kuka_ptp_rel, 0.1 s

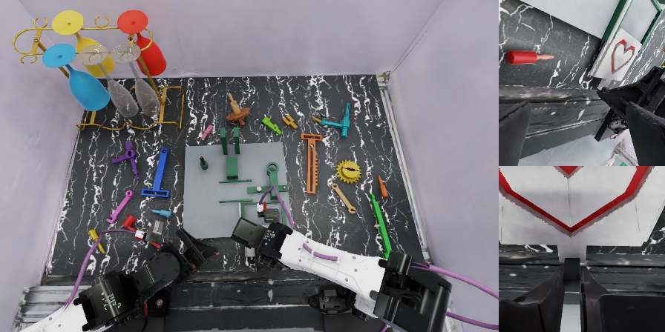R joints 62 95 54 -49 0 62, 92 -65 34, 0 0 -100, 1 -100 0, 14. L joints -61 37 22 -34 -11 -96, 109 107 94, 49 -46 -74, 44 -60 66, 91. Camera 73 -3 839, 37 -2 -93, -2 -100 1

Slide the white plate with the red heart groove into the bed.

R: PTP_REL {A1 -1.16, A2 0.51, A3 0.61, A4 0.16, A5 0.04, A6 -1.19}
R: GRIP(0.0)
